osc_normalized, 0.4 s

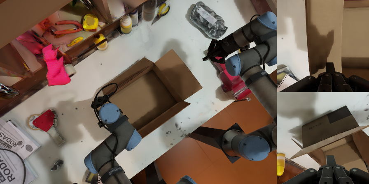R 469 -334 357, 11 59 -80, -91 38 16, 0. L 504 210 280, 0 13 -99, -3 -99 -13, 0. Camera 430 92 1373, 10 -7 -99, -59 -81 0

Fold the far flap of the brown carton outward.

[0.000, 0.000, 0.000, 0.000, 0.000, 0.000, 0.99, 0.003, 0.123, -0.069, 0.000, 0.000, 0.000, 1.00]
